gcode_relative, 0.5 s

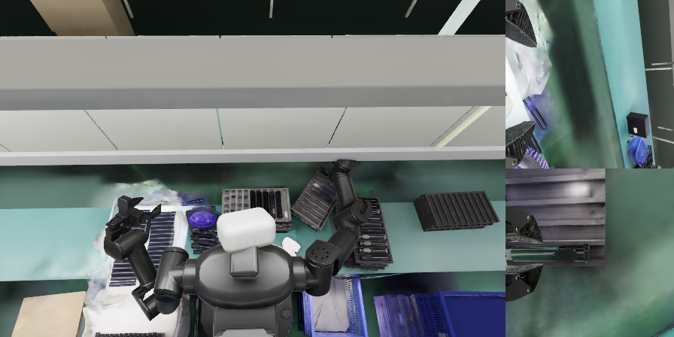R 567 -510 102, 18 -9 -98, 77 -60 20, 27. L 376 442 245, 75 -31 -58, -37 -93 1, 92. Camera -91 -12 1440, 47 -2 -88, -2 -100 1

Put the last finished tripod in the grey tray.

T1 G91 G1 X3.4 Y-1.2 Z-24.5 A0.0 B0.0 C0.0 S26.5
